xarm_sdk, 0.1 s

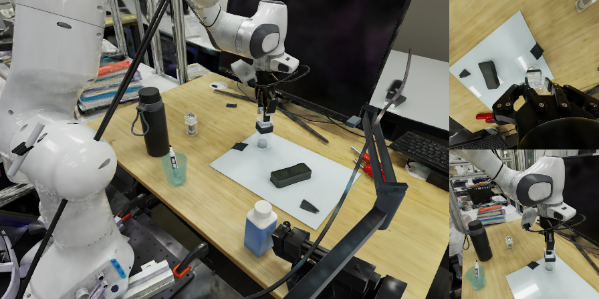R 631 20 137, -1 0 -100, 54 84 0, 47. Camera -95 -460 645, 59 53 -60, 67 -74 0
arm.set_servo_cartesian([631.2, 20.1, 137.0, -179.8, -0.4, 147.1])
arm.set_gripper_position(462)

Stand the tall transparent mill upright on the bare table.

arm.set_servo_cartesian([630.3, 18.8, 157.8, -179.8, -0.4, 147.1])
arm.set_gripper_position(76)
